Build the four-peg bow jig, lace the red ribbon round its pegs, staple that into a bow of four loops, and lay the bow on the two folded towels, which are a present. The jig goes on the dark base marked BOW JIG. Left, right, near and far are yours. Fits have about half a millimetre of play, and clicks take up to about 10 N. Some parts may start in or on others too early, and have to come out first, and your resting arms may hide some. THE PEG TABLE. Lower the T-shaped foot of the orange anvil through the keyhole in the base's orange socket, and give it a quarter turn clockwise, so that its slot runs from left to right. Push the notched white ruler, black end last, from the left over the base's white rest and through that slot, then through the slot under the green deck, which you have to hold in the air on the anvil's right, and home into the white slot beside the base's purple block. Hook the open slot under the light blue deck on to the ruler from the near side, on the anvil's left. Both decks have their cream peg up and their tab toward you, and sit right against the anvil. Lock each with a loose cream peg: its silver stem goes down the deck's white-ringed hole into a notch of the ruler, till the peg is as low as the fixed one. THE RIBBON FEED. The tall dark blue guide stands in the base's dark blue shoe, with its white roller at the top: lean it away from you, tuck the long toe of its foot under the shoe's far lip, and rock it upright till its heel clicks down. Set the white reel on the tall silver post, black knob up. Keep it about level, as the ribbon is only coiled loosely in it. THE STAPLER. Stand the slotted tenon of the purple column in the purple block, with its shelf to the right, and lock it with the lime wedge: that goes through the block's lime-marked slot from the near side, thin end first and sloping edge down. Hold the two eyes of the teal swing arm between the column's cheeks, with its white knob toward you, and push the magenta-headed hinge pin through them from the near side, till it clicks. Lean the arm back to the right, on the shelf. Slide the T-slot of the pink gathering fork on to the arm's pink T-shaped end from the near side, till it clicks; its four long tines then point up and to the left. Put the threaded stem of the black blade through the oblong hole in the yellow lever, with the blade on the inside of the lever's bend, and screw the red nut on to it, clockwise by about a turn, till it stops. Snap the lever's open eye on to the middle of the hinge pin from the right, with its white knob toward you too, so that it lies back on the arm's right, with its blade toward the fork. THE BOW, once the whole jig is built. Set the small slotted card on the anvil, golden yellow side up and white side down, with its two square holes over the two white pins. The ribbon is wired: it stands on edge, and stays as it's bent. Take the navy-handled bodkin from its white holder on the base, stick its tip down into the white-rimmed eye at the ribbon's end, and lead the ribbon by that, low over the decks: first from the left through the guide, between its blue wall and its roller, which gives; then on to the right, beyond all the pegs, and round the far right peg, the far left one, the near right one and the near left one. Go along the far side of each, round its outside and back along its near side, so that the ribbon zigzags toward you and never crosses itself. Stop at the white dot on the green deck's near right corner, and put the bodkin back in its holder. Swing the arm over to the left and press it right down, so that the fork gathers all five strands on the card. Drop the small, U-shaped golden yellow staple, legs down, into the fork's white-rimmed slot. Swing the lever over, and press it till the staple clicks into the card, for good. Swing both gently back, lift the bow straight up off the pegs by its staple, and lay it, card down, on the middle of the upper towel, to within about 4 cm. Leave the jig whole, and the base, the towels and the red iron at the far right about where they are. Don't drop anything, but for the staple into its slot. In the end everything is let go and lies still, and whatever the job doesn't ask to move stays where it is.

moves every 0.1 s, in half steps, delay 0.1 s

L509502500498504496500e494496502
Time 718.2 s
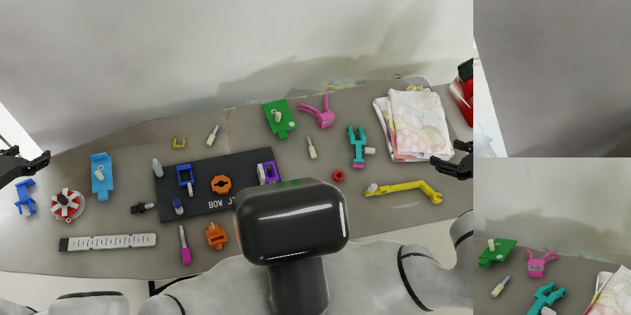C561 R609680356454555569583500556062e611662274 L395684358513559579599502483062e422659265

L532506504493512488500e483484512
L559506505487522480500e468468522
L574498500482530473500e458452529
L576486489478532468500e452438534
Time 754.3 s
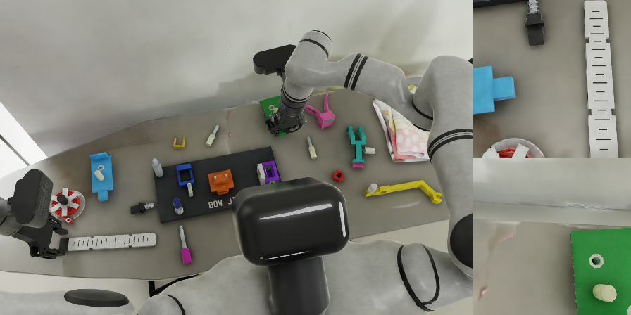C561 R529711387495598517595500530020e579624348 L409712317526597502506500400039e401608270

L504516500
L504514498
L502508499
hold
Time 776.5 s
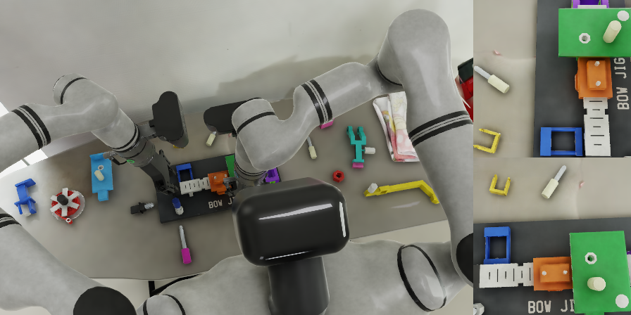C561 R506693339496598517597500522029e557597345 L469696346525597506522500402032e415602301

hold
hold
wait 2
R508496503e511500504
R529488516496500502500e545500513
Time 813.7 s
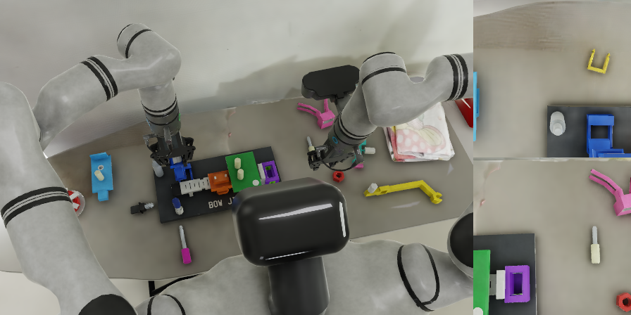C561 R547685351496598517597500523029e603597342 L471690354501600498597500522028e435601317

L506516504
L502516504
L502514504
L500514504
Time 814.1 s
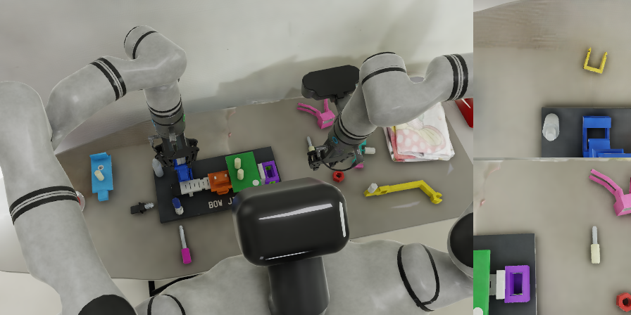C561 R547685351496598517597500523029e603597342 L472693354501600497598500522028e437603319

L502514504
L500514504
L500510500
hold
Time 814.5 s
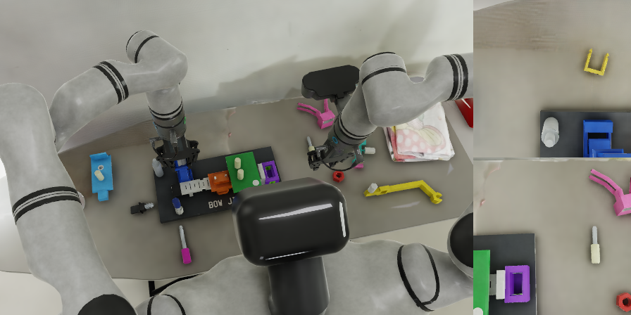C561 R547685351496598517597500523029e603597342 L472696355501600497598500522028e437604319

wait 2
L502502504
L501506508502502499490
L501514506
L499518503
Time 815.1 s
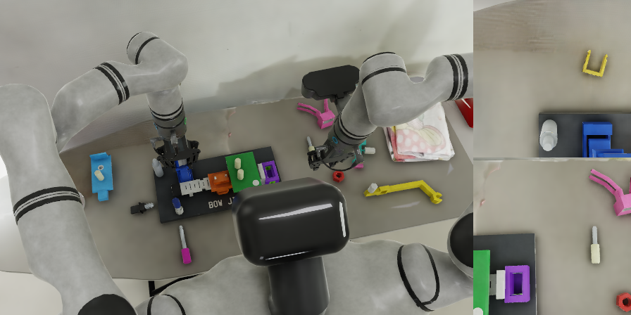C561 R547685351496598517597500523029e603597342 L473697356501600497598499521028e437605319

L500512504503496501490
L499504507507492501490
L499502507512502503490
L497500508517514504490
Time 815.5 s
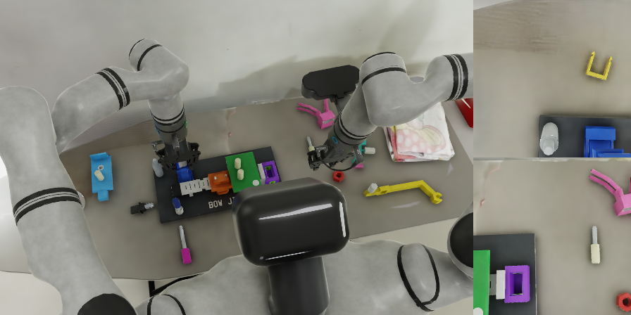C561 R547685351496598517597500523029e603597342 L473699356500600500597500523028e437605319

L497500508519504503490
L499500507517486504490
L499500507514498503490
L498500505514516503490
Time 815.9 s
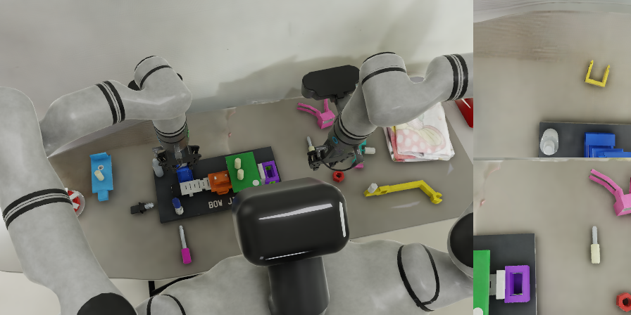C561 R547685351496598517597500523029e603597342 L472699356498599512597500524028e434604317

L499500503514504503490
L501500502512488502490
L501500502507498501490
L498502501505512502490
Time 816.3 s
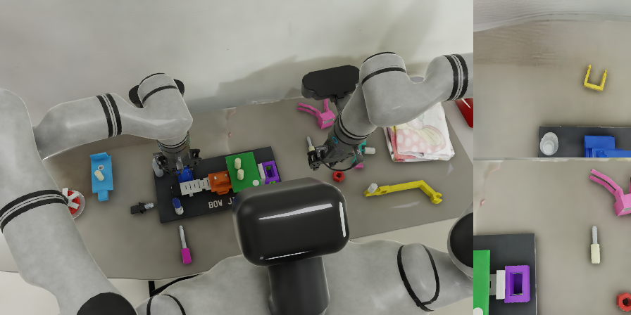C561 R547685351496598517597500523029e603597342 L472700356496598519597499523028e432603316

L500502500507504501490
L503504497507490501490
L502506495504498500490
L499506494503512501490
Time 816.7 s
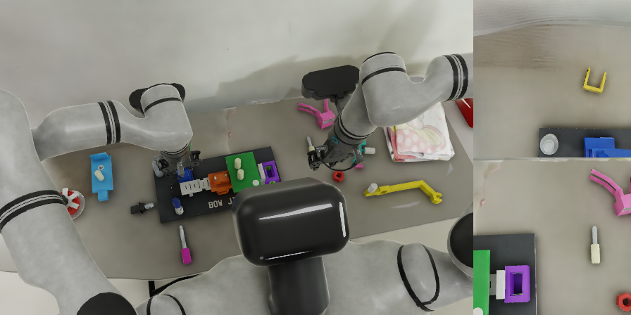C561 R547685351496598517597500523029e603597342 L472700356495597524597499523028e431602316

L501508493503504501490
L504510489503490501490
L503510488503498501490
L501512487503514501490
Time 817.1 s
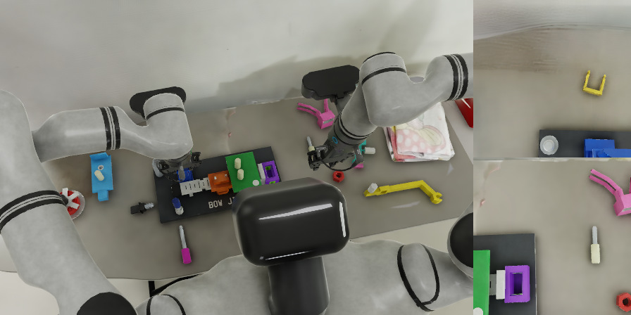C561 R547685351496598517597500523029e603597342 L472700356494596528597499523028e431602316

L503512486502504499490
L506514484500488500490
L504514483501498502490
L503514481501514502490
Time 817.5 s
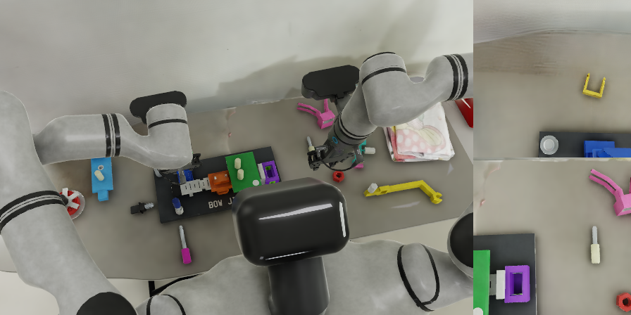C561 R547685351496598517597500523029e603597342 L472700356493595532597499523028e431603316

L504514483500504500490
L505512482500488500490
L504512483497498499490
L501512487496514500490
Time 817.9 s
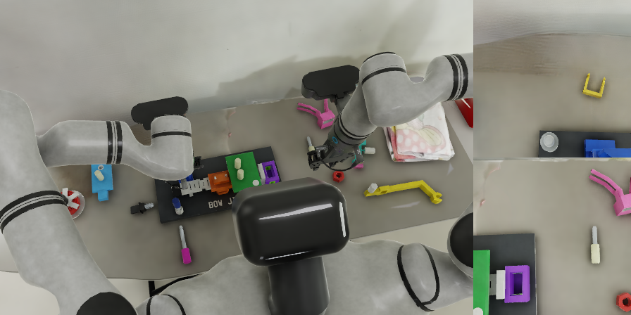C561 R547685351496598517597500523029e603597342 L473701356492593535597499524028e432604316

L502510488497502499490
L505508491497488499490
L501506493498500501490
L500504496497512499490
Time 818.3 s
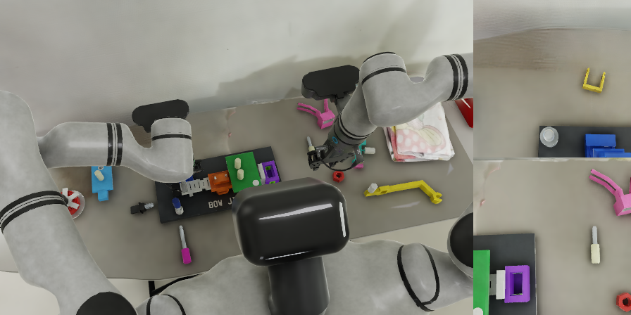C561 R547685351496598517597500523029e603597342 L473702354493594534597499523028e431604316

L500504496499506498490
L501504497502496499490
L501504497
L501504497
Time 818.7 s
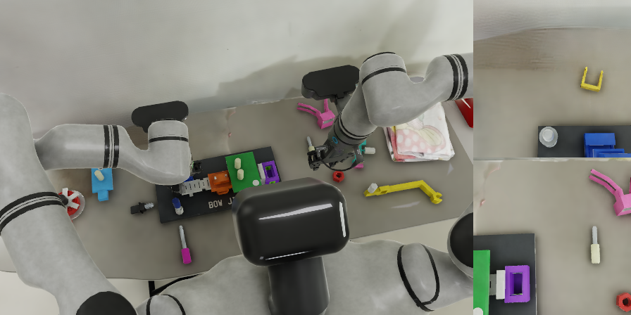C561 R547685351496598517597500523029e603597342 L473702354494594534598499521028e430604315

L501504497
L501504497
L501504497
L501504497
L501504497
L501504497
L501504497
L501504497
L501504497
L501504497
L501504497
L501504497498500501514
L501504497498500501512
L501502497498500501510
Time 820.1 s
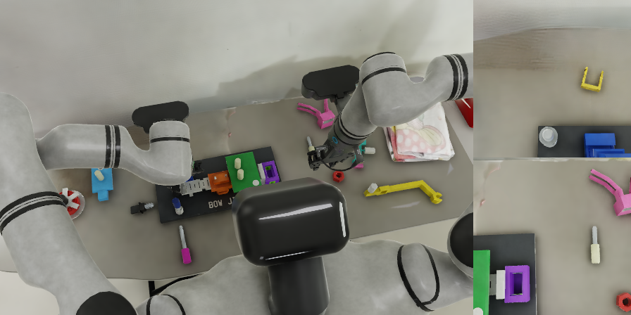C561 R547685351496598517597500523029e603597342 L473702354493594534598499521033e431604316

hold
hold
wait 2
L501478493
L502456484
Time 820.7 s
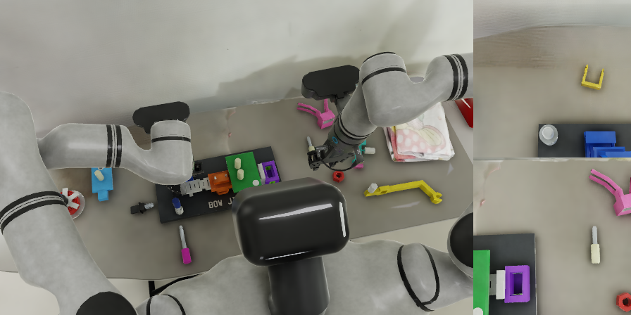C561 R547685351496598517597500523029e603597342 L473702353493594533598500521038e431603316

L490440482
L476434484497498499500
L452448490491498500500
L433462492488498498500
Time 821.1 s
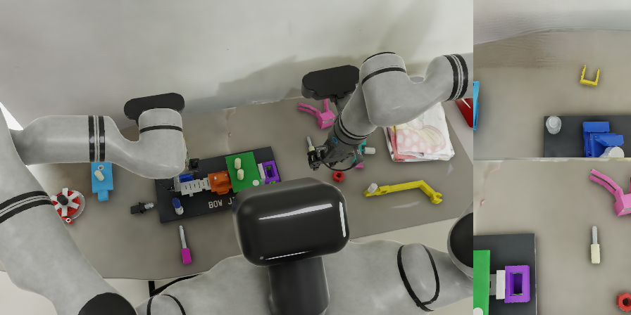C561 R547685351496598517597500523029e603597342 L471691349494595531598499519038e428596312

L426472491488496497500
L450482495492494497500
L449490494490494498500
L439492490486500497500
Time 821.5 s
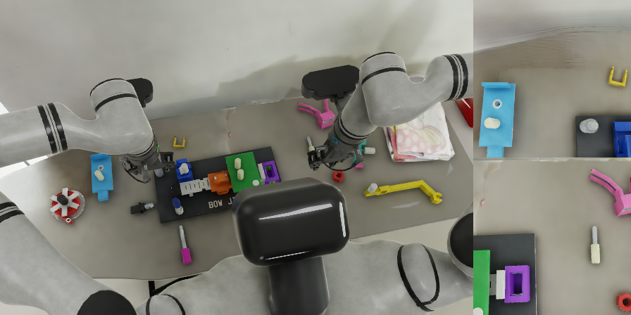C561 R547685351496598517597500523029e603597342 L460686348496597524598500520038e420592303

L421490489486496497500
L450494491490496498500
L450500489490496498500
L441504489488500497500
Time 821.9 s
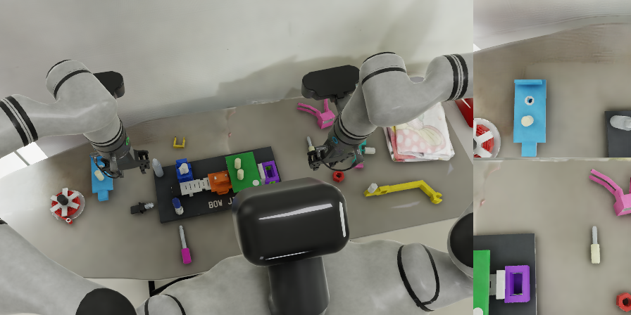C561 R547685351496598517597500523029e603597342 L449684346497599515598500519038e415591297

L425506487486496497500
L452506490490496498500
L464512492493496499500
L468516492493500499500
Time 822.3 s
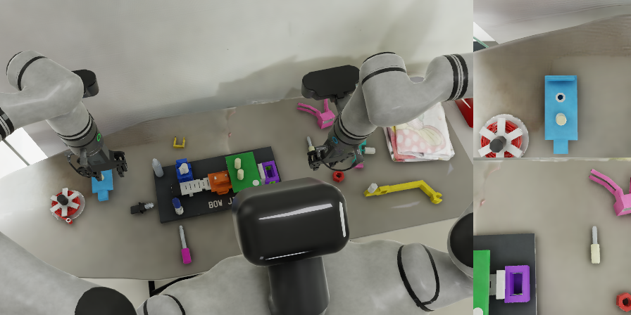C561 R547685351496598517597500523029e603597342 L437685345499600508598499520038e413593294

L467518490491498500500
L476516491493498499500
L482514493
L484510494496500500500
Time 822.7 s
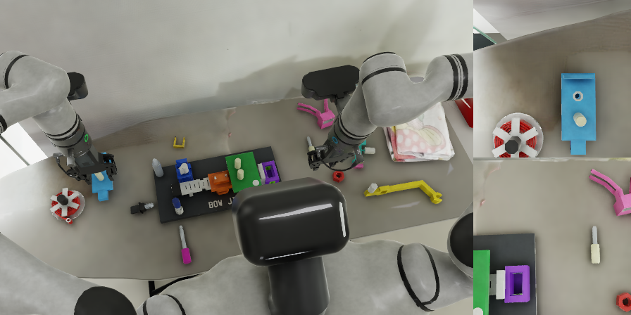C561 R547685351496598517597500523029e603597342 L432688344500600504598500520038e412595294

L485508496
L487508495495500498500
L487510495
L487510495
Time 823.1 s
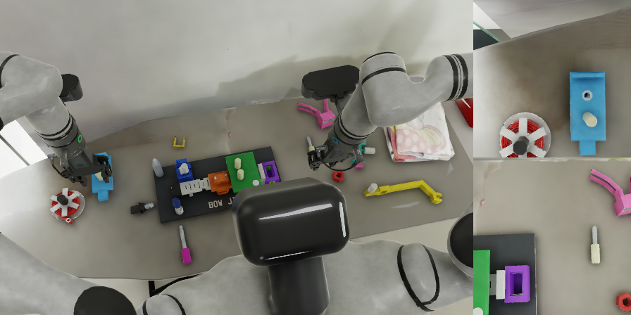C561 R547685351496598517597500523029e603597342 L429689344500600501598499519038e412596294

L491508495
L495504498
hold
hold
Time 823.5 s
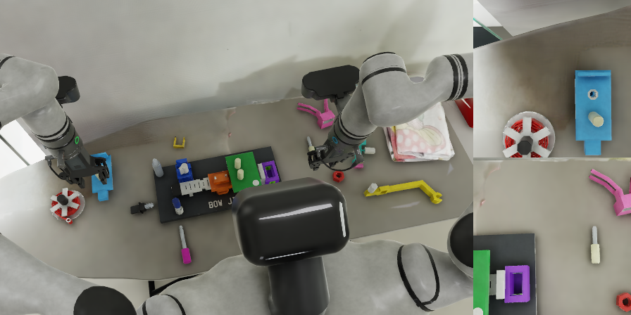C561 R547685351496598517597500523029e603597342 L428690343501600501598499519038e411597294

hold
L497530499
L499556498
L502562495497498499500
L503548497
L502540499
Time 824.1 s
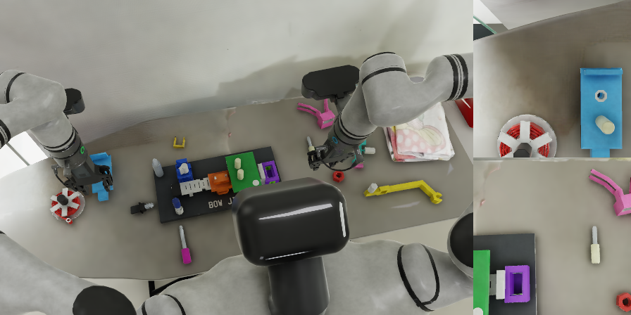C561 R547685351496598517597500523029e603597342 L427700343501600500598499520038e411601295

L500532500
L502526499
L500516500
L500514500
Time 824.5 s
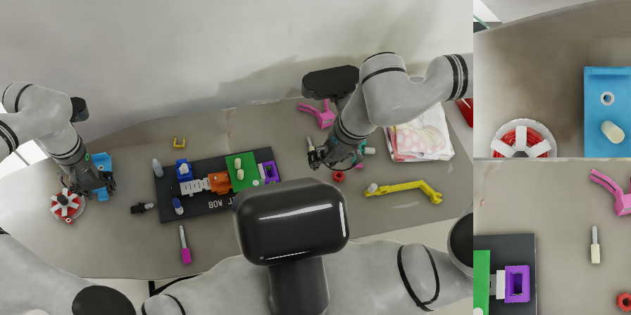C561 R547685351496598517597500523029e603597342 L427706343501600500598499520038e411605296

L500514500
L501516497
L500514500
L500514500
